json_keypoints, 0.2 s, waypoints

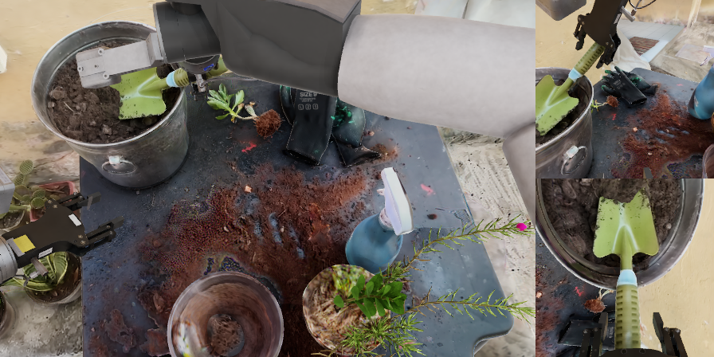R 618 22 266, 51 -3 -86, 85 -10 51, 54. L 454 206 204, 41 -78 -48, -89 -46 0, 48. Camera 123 54 860, 43 -13 -89, -28 -96 0
{"right": {"points": [556.4, 25.5, 369.0, 586.2, 26.2, 247.1, 649.3, 18.6, 284.8]}, "left": {"points": [405.6, 299.7, 261.5, 424.0, 190.4, 204.3, 484.5, 221.8, 204.3]}}

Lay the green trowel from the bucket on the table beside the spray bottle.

{"right": {"points": [557.1, 24.5, 366.6, 609.6, 22.0, 258.3, 626.7, 19.9, 268.4]}, "left": {"points": [405.8, 299.6, 261.7, 423.9, 190.2, 204.5, 484.5, 221.5, 204.5]}}
